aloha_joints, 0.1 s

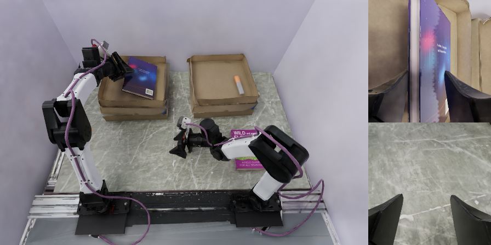R joints 41 98 33 43 -36 -4, 233 29 79, 18 93 -31, 96 -23 -16, 66. L joints 4 119 99 -14 29 -30, 564 249 187, 76 -44 -48, -2 -76 65, 48. Camera -122 7 858, 51 -3 -86, -2 -100 2
[0.072, 2.071, 1.720, -0.243, 0.511, -0.517, 0.55, 0.723, 1.706, 0.568, 0.745, -0.623, -0.067, 0.75]

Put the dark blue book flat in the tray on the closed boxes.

[0.109, 2.130, 1.711, -0.264, 0.550, -0.461, 0.55, 0.631, 1.519, 0.464, 0.628, -0.602, -0.006, 0.74]
